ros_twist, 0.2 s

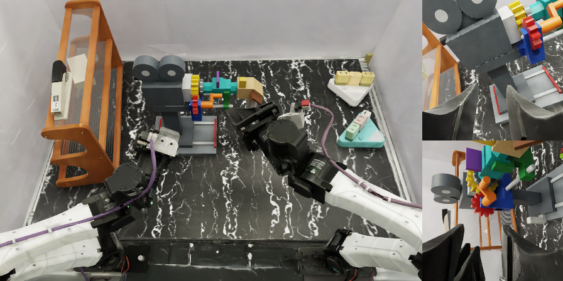R 280 -33 285, 90 39 -20, -7 -33 -94, 45. L 249 151 272, 98 -19 6, -16 -92 -37, 32. Camera -172 -4 921, 52 4 -85, 2 -100 -4

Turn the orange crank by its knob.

right_twist: {linear: {x: 0.002, y: 0.076, z: -0.049}, angular: {x: 0.45, y: -0.17, z: -0.48}}
right_gripper: {position: 0.046}
left_twist: {linear: {x: 0.000, y: 0.000, z: 0.000}, angular: {x: 0.00, y: 0.00, z: 0.00}}
left_gripper: {position: 0.032}
